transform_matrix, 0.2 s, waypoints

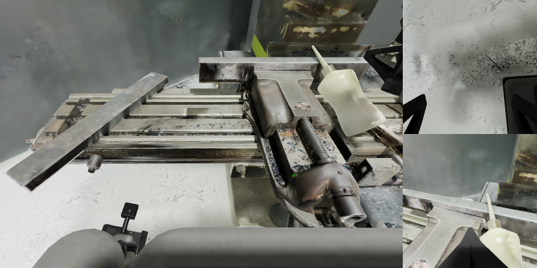R 417 -250 201, 92 37 -16, 37 -93 -3, 0. L 279 308 -360, 47 16 -87, -9 -97 -23, 89. Base. Camera 63 61 362, 69 0 -72, 0 -100 1
right matrix: 0.162 0.369 0.915 0.417 0.036 -0.929 0.369 -0.250 0.986 -0.027 -0.164 0.201; gripper: 0.000
left matrix: 0.878 -0.095 0.469 0.279 -0.191 -0.968 0.162 0.308 0.438 -0.232 -0.868 -0.360; gripper: 0.089
base: 0.000 0.000 0.000

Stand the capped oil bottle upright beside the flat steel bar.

right matrix: 0.162 0.363 0.918 0.417 0.036 -0.931 0.362 -0.249 0.986 -0.026 -0.164 0.201
left matrix: 0.879 -0.094 0.467 0.279 -0.190 -0.968 0.162 0.309 0.437 -0.232 -0.869 -0.361
